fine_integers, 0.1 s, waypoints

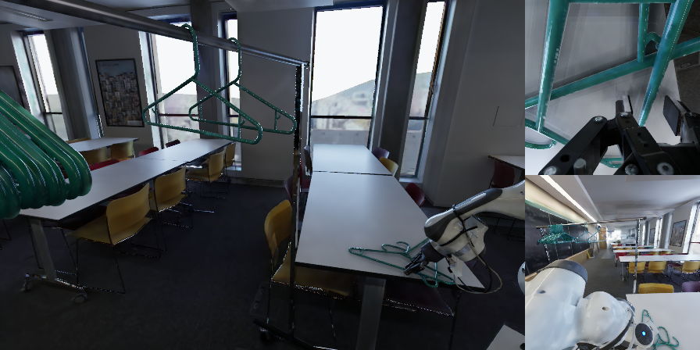R 477 -318 18, 49 18 -86, -35 94 0, 37. Camera 48 703 732, 80 -53 -30, -55 -83 -1
47684,-31811,1752,-4597,25616,1312,3697

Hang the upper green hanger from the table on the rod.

47651,-31785,1771,-4489,25568,1246,3280
